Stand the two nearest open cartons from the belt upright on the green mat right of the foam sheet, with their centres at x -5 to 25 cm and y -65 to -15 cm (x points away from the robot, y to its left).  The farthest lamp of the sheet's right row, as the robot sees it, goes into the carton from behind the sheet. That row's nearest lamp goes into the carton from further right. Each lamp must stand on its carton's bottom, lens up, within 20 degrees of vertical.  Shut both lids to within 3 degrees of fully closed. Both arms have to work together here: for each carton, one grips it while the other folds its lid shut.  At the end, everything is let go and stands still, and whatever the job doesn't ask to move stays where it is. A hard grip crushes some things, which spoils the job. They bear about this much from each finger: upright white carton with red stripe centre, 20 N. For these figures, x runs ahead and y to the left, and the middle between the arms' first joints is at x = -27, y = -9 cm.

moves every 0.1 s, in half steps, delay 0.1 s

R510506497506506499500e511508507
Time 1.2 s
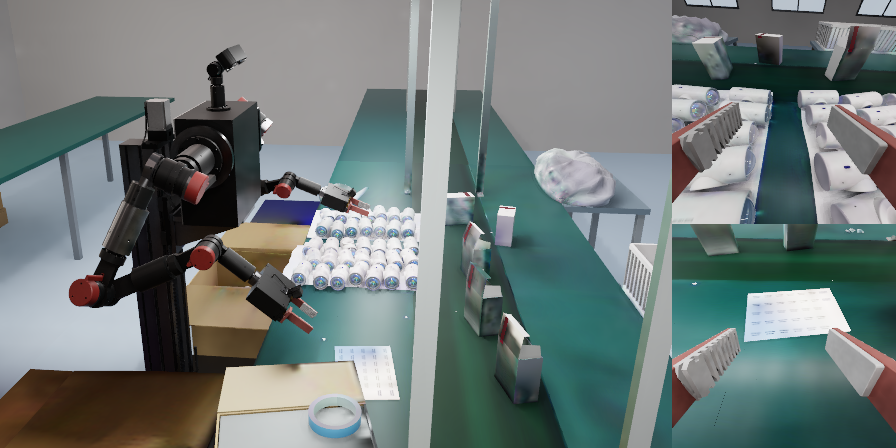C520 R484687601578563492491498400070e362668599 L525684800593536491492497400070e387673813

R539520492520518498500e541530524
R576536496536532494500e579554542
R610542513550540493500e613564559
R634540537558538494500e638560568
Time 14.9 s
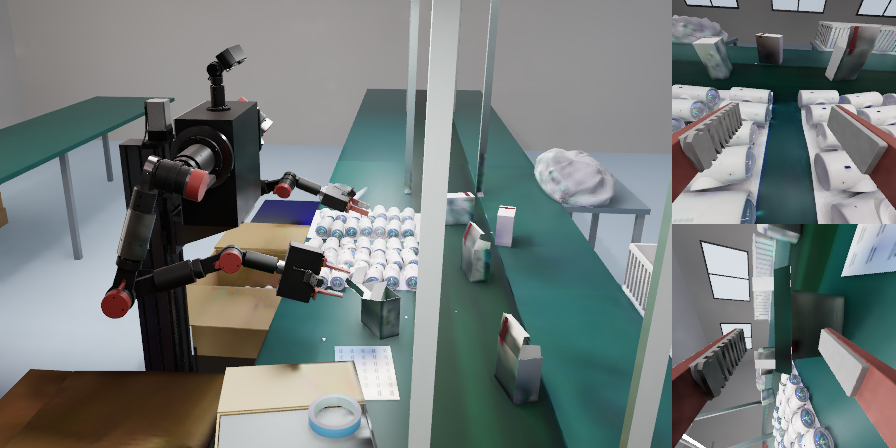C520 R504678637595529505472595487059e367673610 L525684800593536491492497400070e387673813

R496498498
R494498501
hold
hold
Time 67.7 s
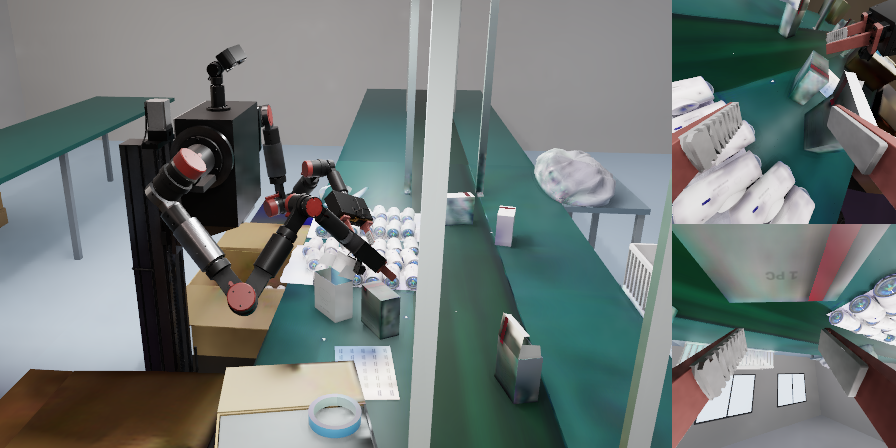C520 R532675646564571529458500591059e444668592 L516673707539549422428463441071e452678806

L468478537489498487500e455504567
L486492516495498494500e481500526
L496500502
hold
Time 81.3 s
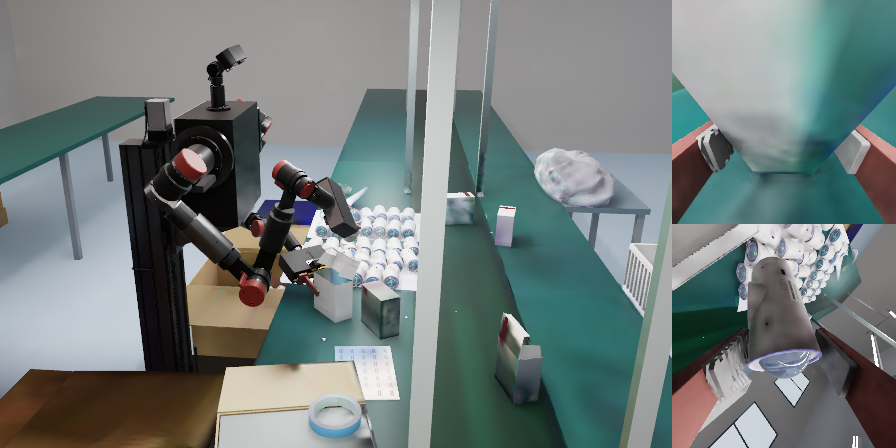C520 R506647672541554573459440568050e448669624 L491701672552534422417500445057e399676779

R430508469466482465490e483512488
R441510472471486469490e483510490
R449512475473488473490e483510492
R456512478476490478490e489508491
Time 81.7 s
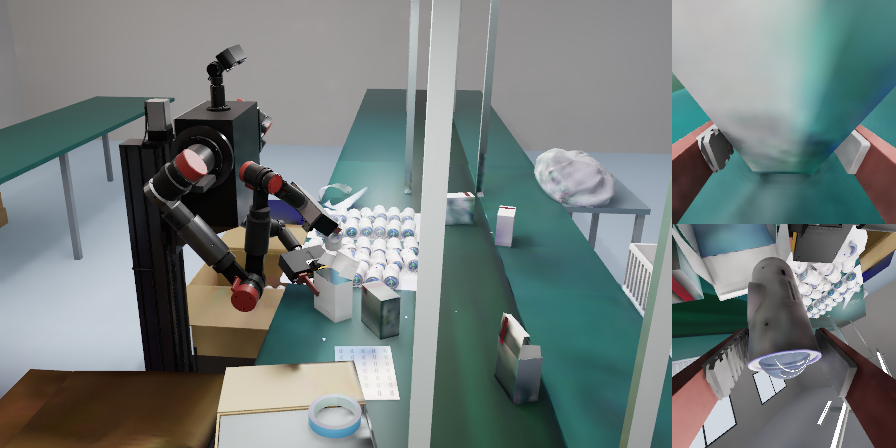C520 R493649665547560565439468573050e444671622 L491701672552534422417500445057e399676779

R464510484480492484490e491504493
R477506488487494487490e494504497
R487504493493496493490e496502498
R494502497e498500498
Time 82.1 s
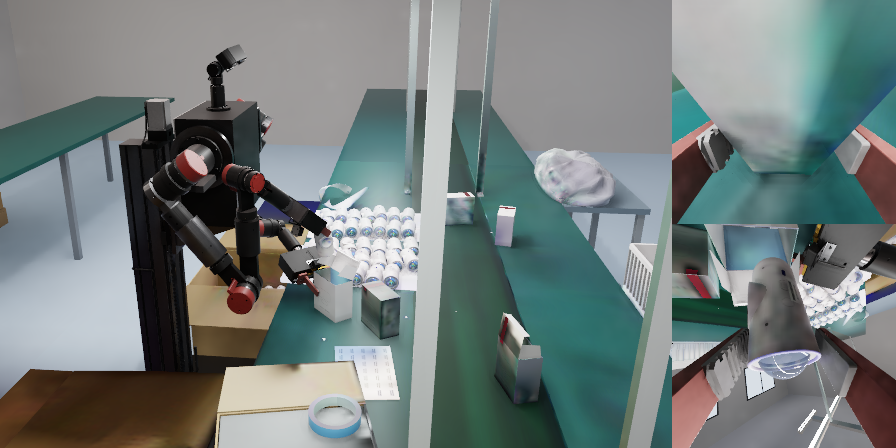C520 R487650663549562561433482572050e443672621 L491701672552534422417500445057e399676779

hold
hold
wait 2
R511516509494496499490e489506491
R528550521485486495490e467518473
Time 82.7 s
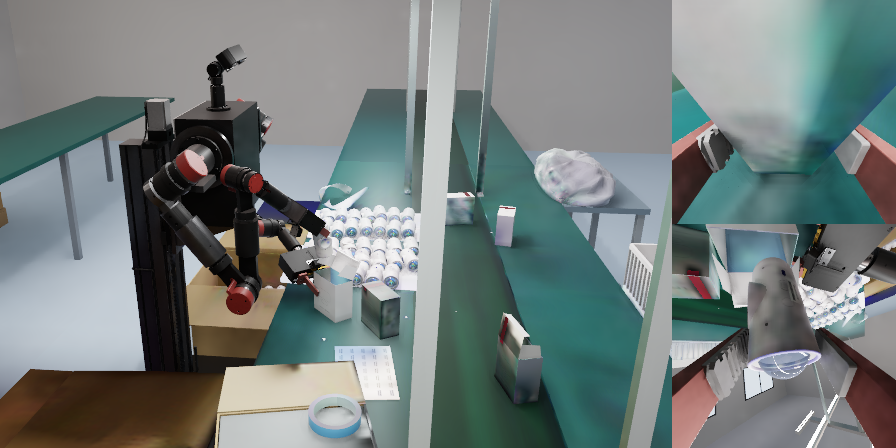C520 R488651663549562561432484572050e441673619 L491701672552534422417500445057e399676779

R528564521483484496490e461522470
R513538509490494499490e478510484
R502508502
hold
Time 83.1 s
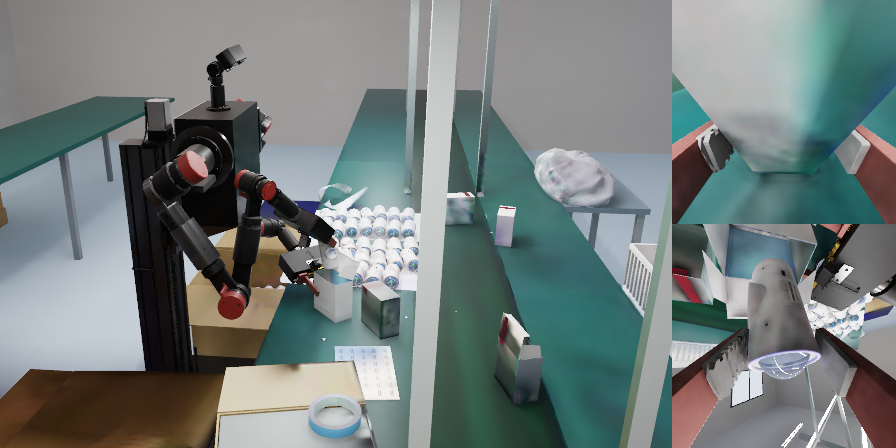C520 R491660666546567559427490568050e436676616 L491701672552534422417500445057e399676779

hold
hold
R502512500
R506524501
R504520500498500502490
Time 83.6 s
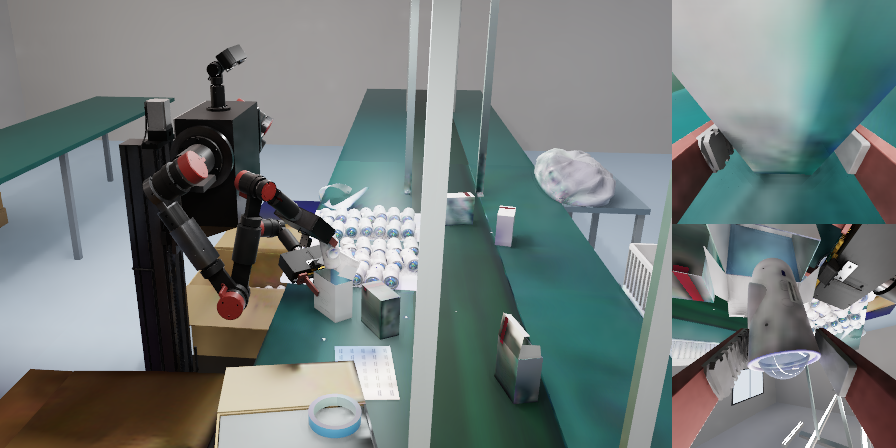C520 R492661666547566559427491568050e435676615 L491701672552534422417500445057e399676779

R504520502
R506524501496500500490
R502520500
R494516497
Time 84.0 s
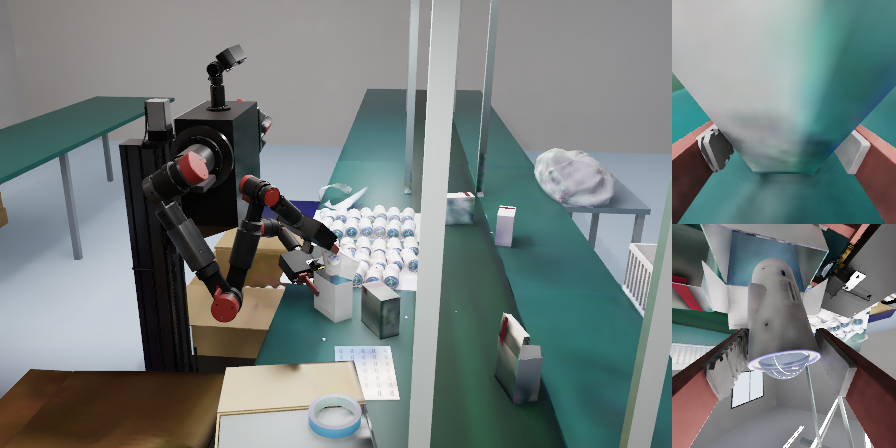C520 R493666666546568557427491568050e430678614 L491701672552534422417500445057e399676779

R489520493
R491516495
R502514502497500506490
R511516507491500513490
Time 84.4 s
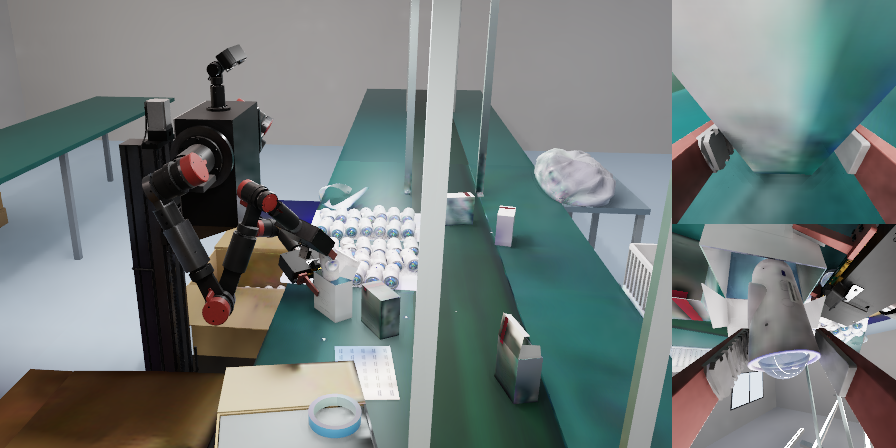C520 R492669665545569557428491568050e429679614 L491701672552534422417500445057e399676779

R513518507489500515490e545486526
R511518509489500515490e541486524
R511520509489500515490
R513520509489500515490
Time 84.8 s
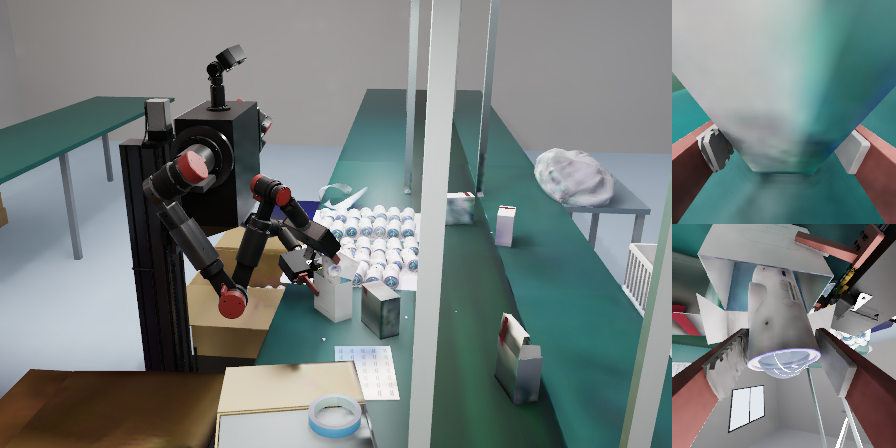C520 R494674667536578550429488569050e435676616 L491701672552534422417500445057e399676779

R507522505495500509490
R502524502
R500526500
R500528500
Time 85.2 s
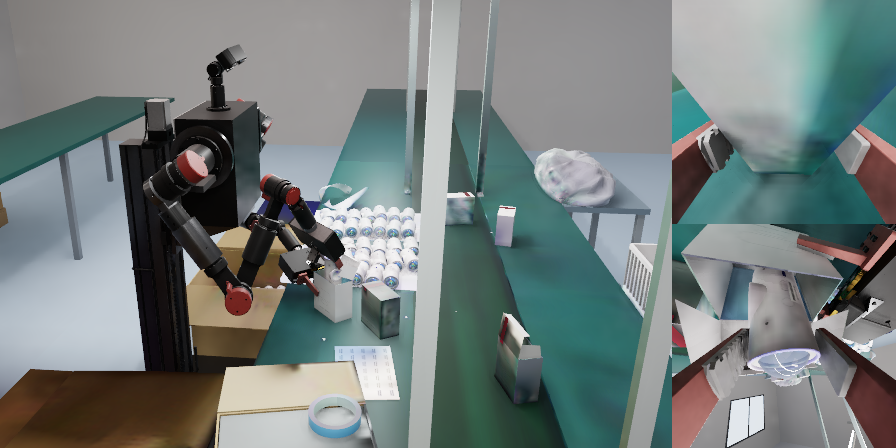C520 R495678668533580549429487570050e436676617 L491701672552534422417500445057e399676779

R500528500
R500526500
R500526498
R498528500
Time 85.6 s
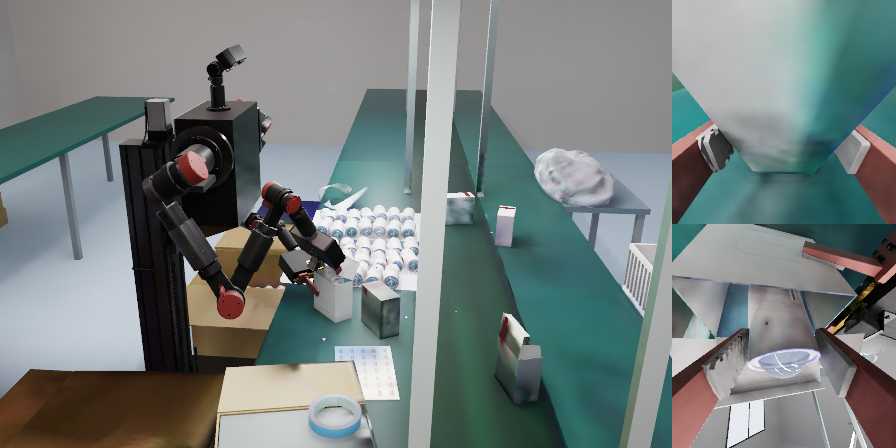C520 R495684668533580549429487570050e432678615 L491701672552534422417499445057e399676779

R498528500
R500522498489498511490
R498518498480496520490
R500512500478494520490
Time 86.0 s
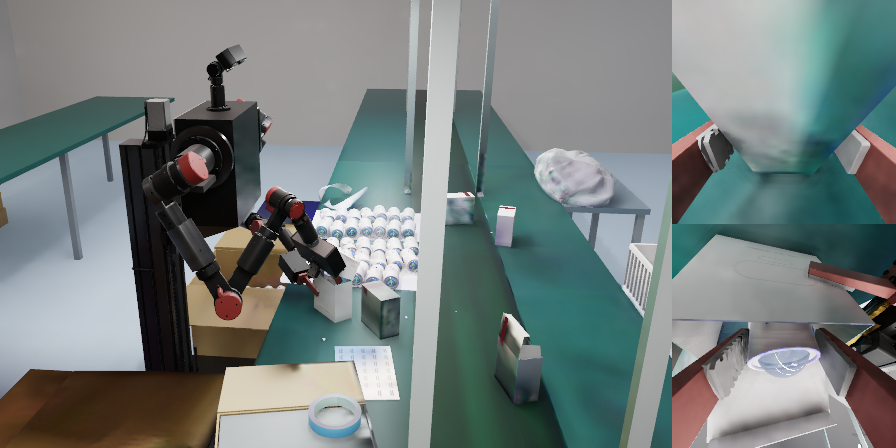C520 R495689667526586543430487570050e434677615 L491701672552534422417500445057e399676779

R498514498476494523490
R498514498476496523490
R498514498476496523490
R498516498478496522490
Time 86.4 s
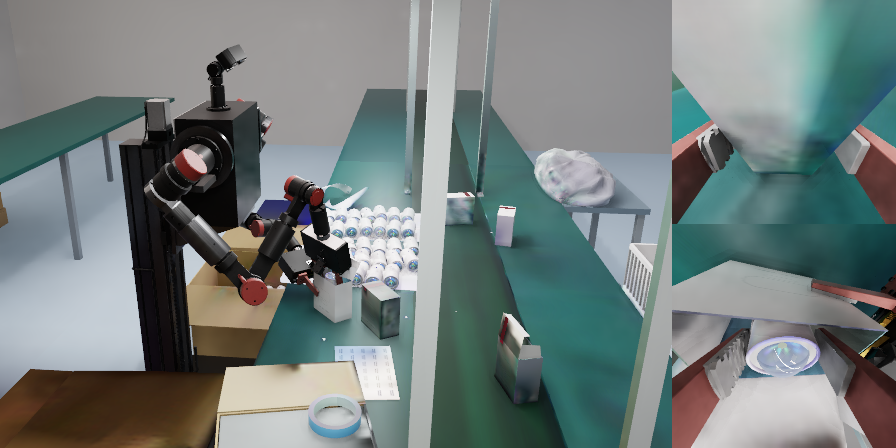C520 R495692667510595528429487570049e446671621 L491701672552534421417499445057e399676779

R498516498478496522490
R498508500485498514514
R500500500496498504513
R500500500500500500510
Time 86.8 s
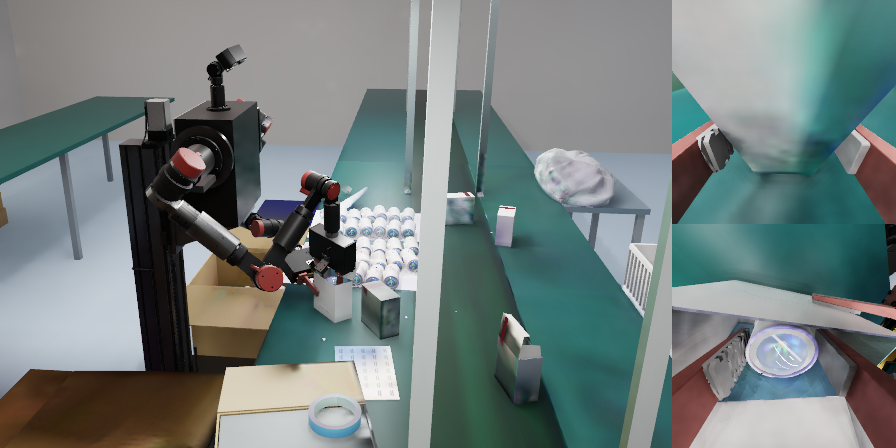C520 R494694667499598518429487569061e452667624 L491701672552534422417499445057e399676779

hold
hold
hold
R500488500
R500476500
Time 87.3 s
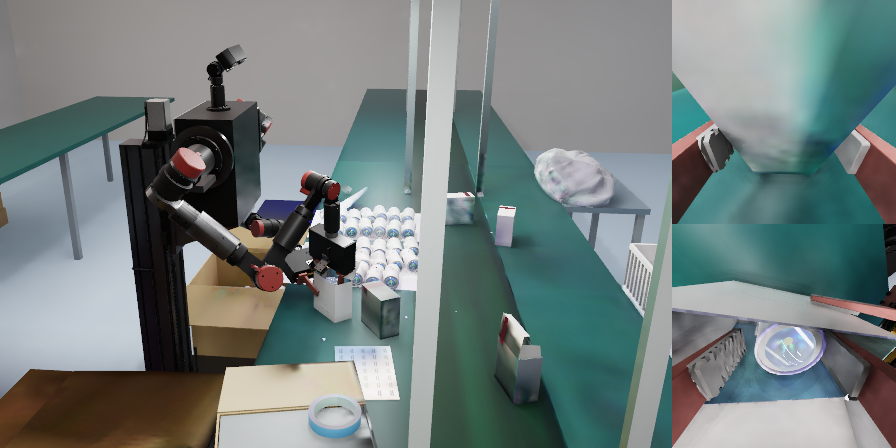C520 R494694666499598518429487570061e453666625 L491701672552534422417499445057e399676779

R500470500
R500472500
R500474500
R500472500
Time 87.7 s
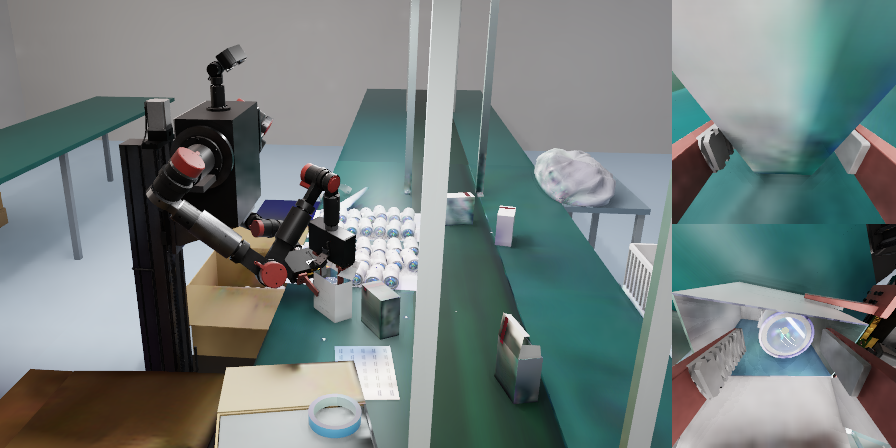C520 R494688666499598518429487570061e455664626 L491701672552534422417499445057e399676779

R500472502
R500474502
R500486500
R500496500
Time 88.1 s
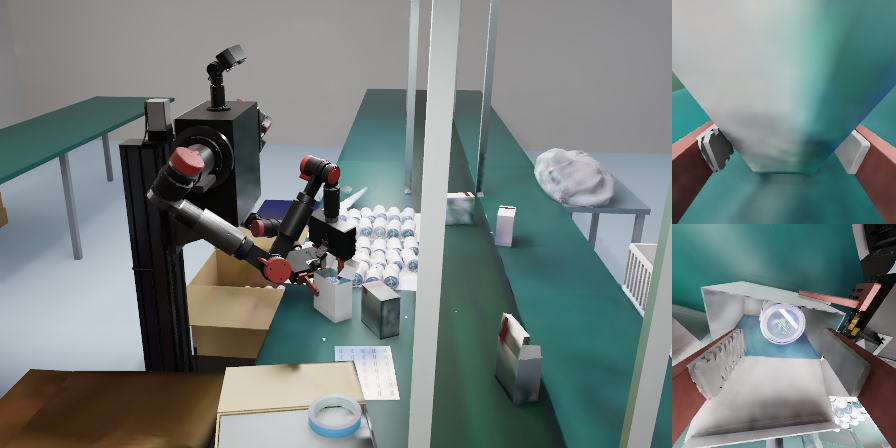C520 R494683666499598518429487570061e457662628 L491701672552534422417499445057e399676779

hold
hold
R506490503500504498500
R511480507497508494500
R513474509497510492500
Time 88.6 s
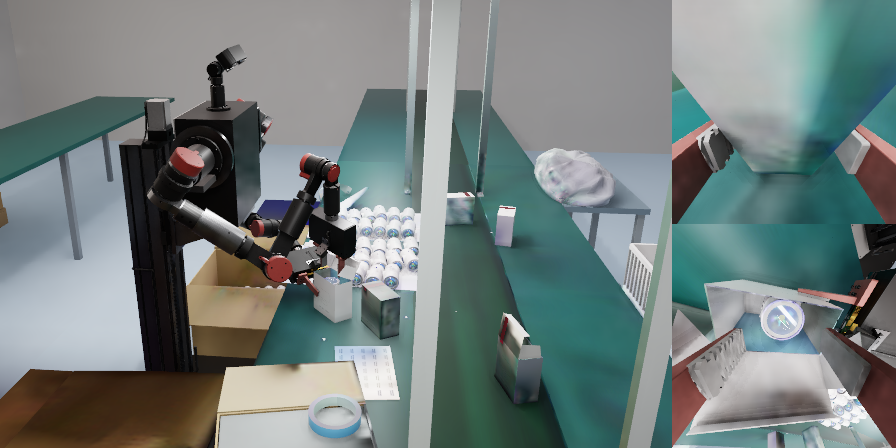C520 R495681667502598518432488572061e458661629 L491701672552534422417499445057e399676779

R511480507497508494500
R511480507497508494500
R513478509497510492500
R513476509497510492500
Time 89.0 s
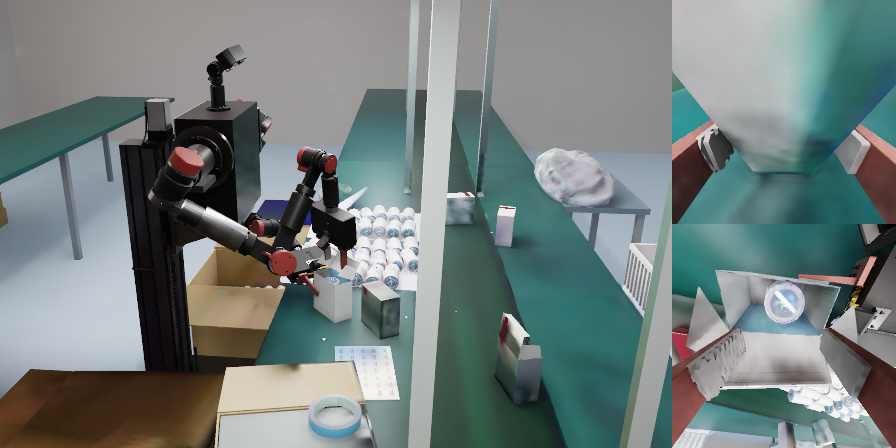C520 R498676669508598515436493577061e461658632 L491701672552534422417499445057e399676779

R511480507497508494500
R511480507497508494500
R513476509497510494500
R513474509497510492500e516480502
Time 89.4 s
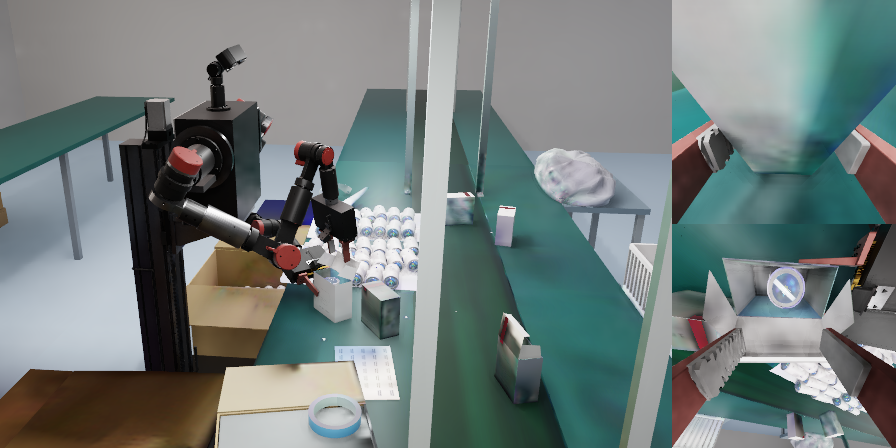C520 R500672670513598513442497581061e463655634 L491701672552534422417499445057e399676779

R511480507497508494500e516484498
R517490508
R522496514
R524498516
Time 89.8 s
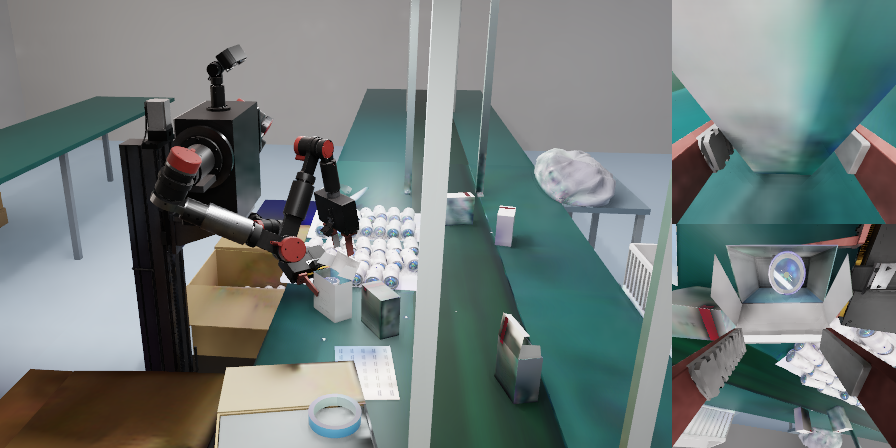C520 R504669672516598511445500583061e465652635 L491701672552534422417499445057e399676779

R513498509
R513498509
R522500514
R524498516
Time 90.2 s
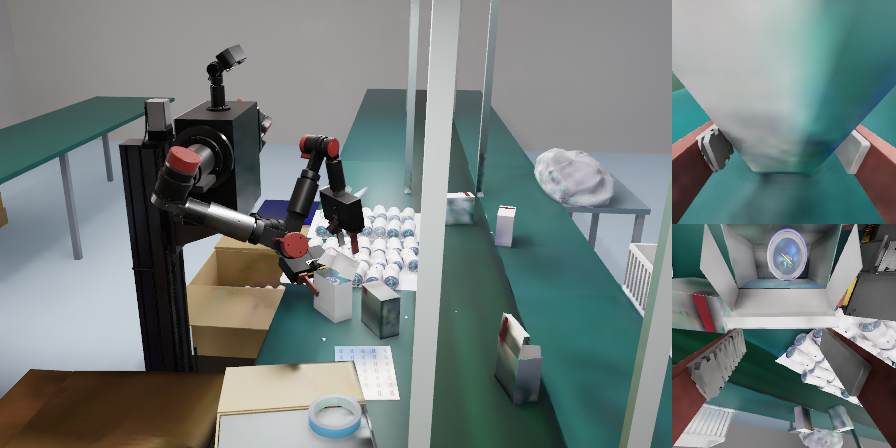C520 R508669675516598511445500583061e467650635 L491701672552534422417499445057e399676779

R513498509
R509510505
R509522505
R509526505
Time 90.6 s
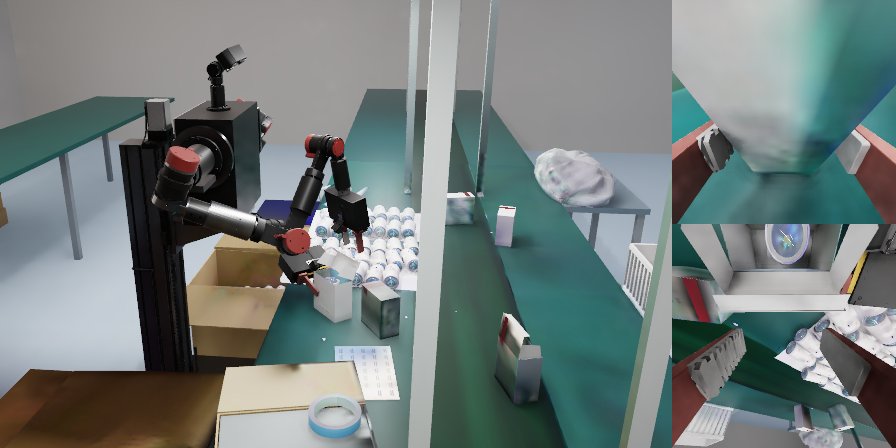C520 R510670677516598511444500583061e468649636 L491701672552534422417499445057e399676779

R504518504
R506518503
R509524505
R509526505
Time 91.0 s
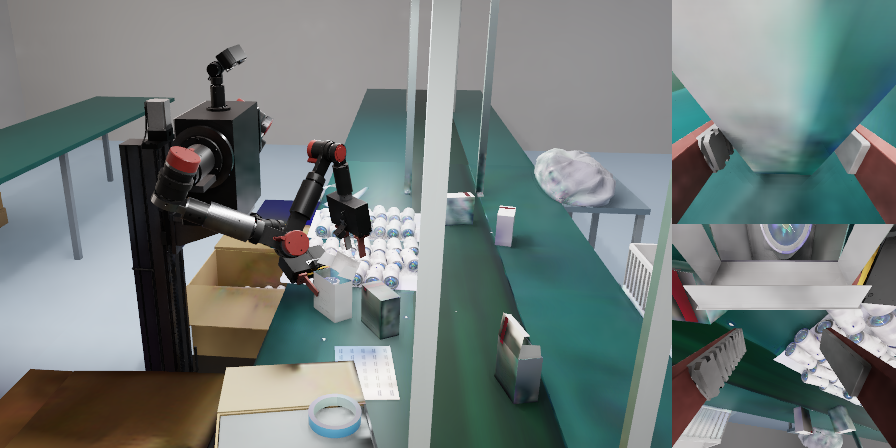C520 R512675678516598511444500583061e467651635 L491701672552534422417499445057e399676779

R506518503
R493506495
R481502488
R476502484
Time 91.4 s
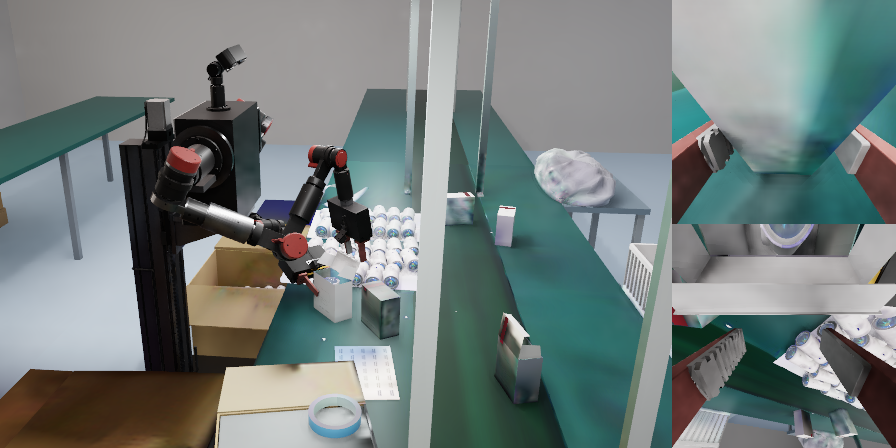C520 R510677677516598511444500583061e465653634 L491701672552534422417499445057e399676779

R476502484
R476502484
R476502484
R476502484
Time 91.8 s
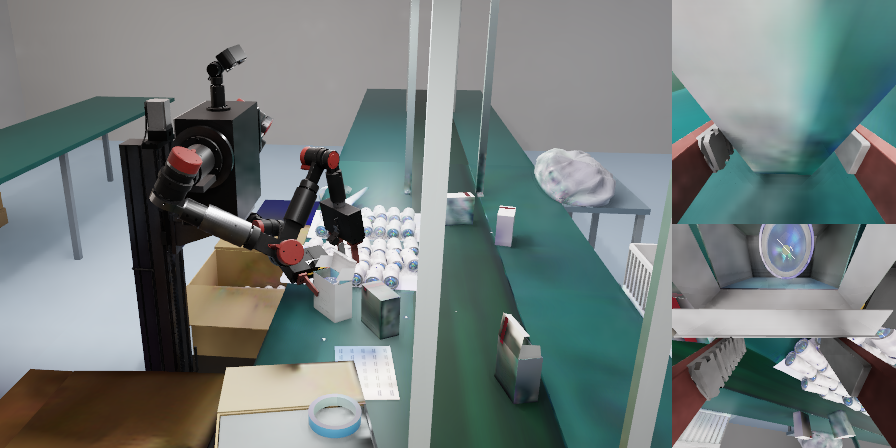C520 R505677674516598511444500583061e463656633 L491701672552534422417500445057e399676779

R478502484
R478506484
R478508484
R478508486e492512481
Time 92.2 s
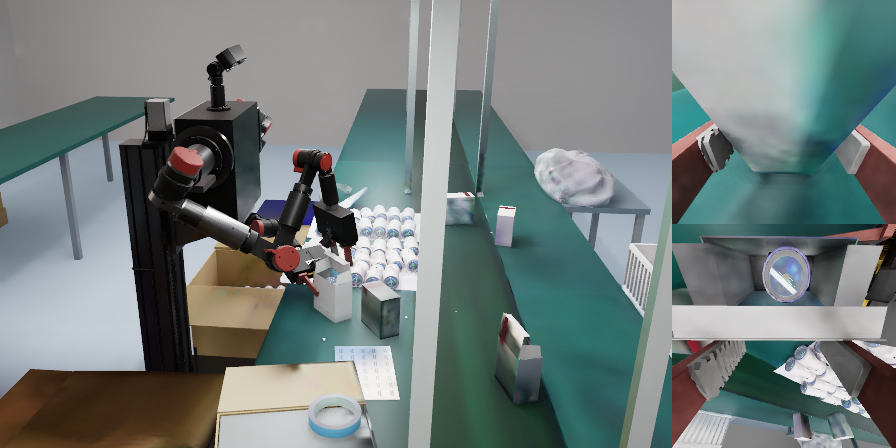C520 R501678671516598511444500583061e460659631 L491701672552534422417500445057e399676779

R478508486e492512479
R478510484
R478510486
R485516489
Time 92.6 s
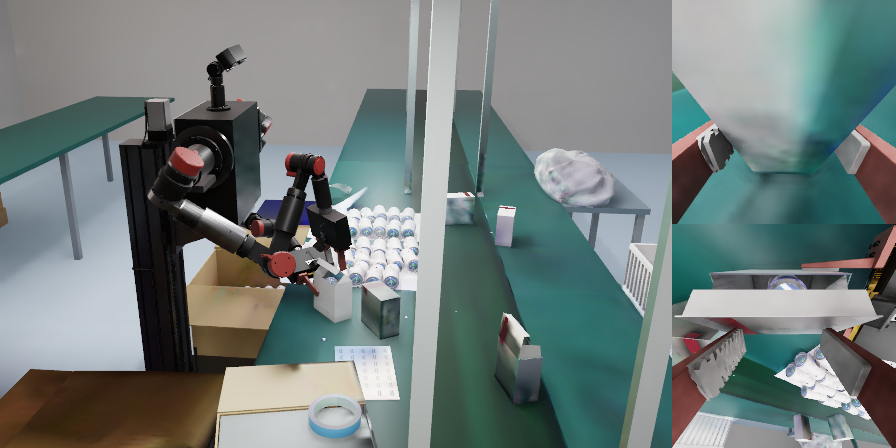C520 R496680668517598511444500583061e458662628 L491701672552534422417500445057e399676779

R489522491
R491518493
R491518495
R491520495e490510477
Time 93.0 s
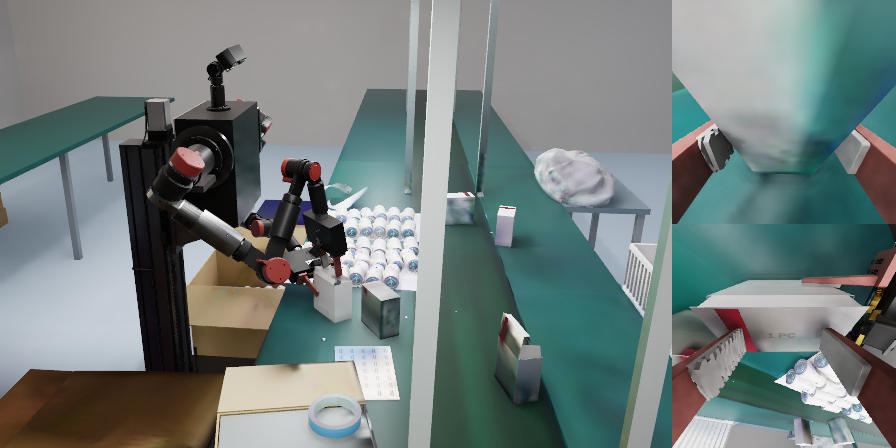C520 R494684667516598511444500583061e455664625 L491701672552534422417500445057e399676779

R491518493e492510477
R495510494
hold
R500488500
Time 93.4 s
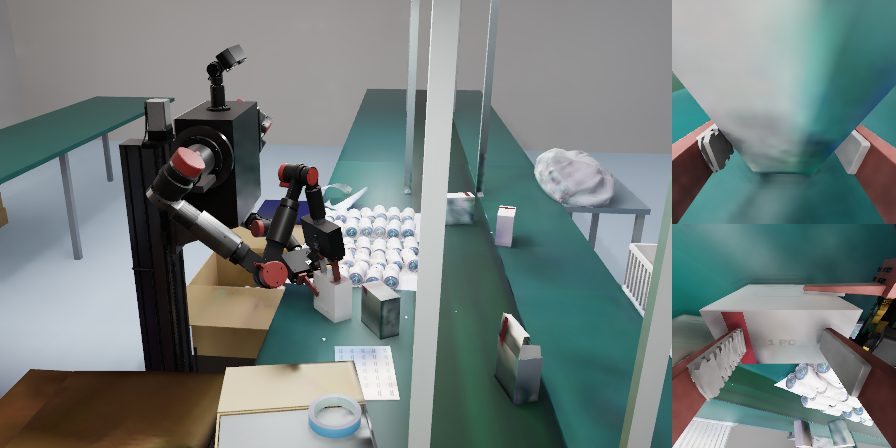C520 R493686666517598511444500583061e454665623 L491701672552534422417500445057e399676779

R500476500
R498474500
R500472502
R500470502
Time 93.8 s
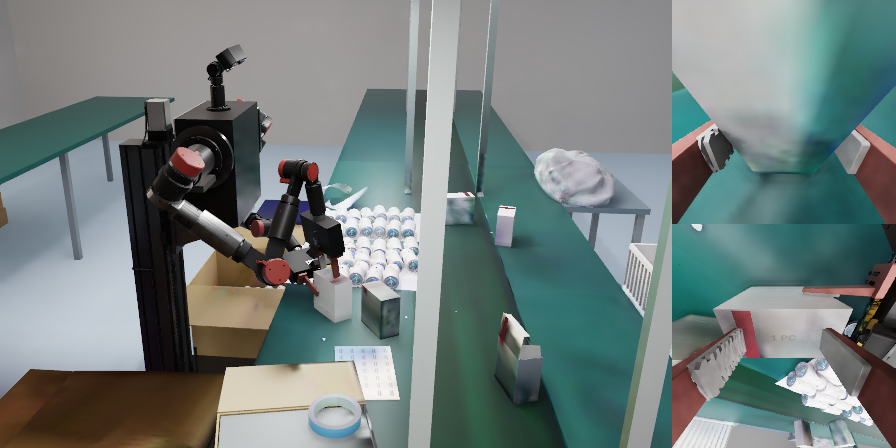C520 R493681665516598510444500583061e456663625 L491701672552534422417500445057e399676779

R500470500
R500476500
R500488500
Re505496491
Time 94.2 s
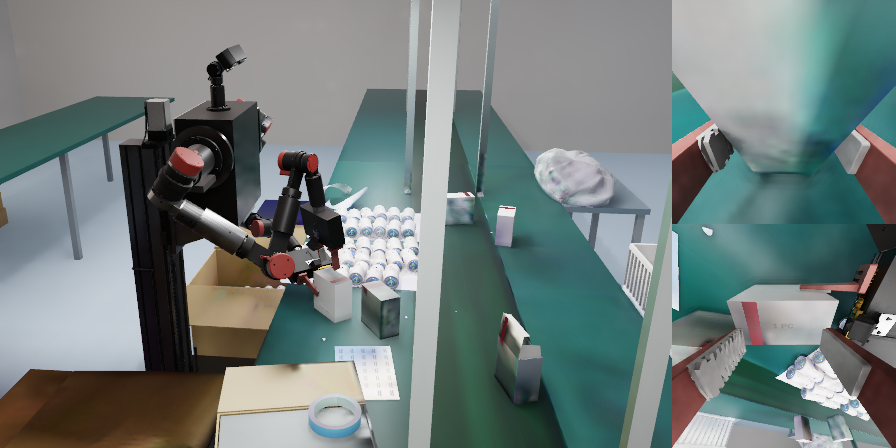C520 R493677665516598511444500583061e459661627 L491701672552534422417500445057e399676779

Re505498489
hold
hold
hold
